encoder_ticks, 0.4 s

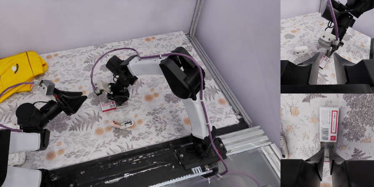R joints 36 118 82 -40 -25 -55, 314 -19 28, -5 49 -87, 100 8 -2, 12. L joints -11 81 14 76 46 -22, 285 123 178, 54 -83 9, -82 -51 24, 32. Camera -194 5 795, 56 -15 -81, -25 -97 0
2455,3393,2986,1598,1759,1422,12,1927,2974,2204,2916,2572,1796,32

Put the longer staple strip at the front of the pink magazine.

2454,3385,2978,1606,1757,1422,11,1927,2974,2204,2916,2572,1796,30
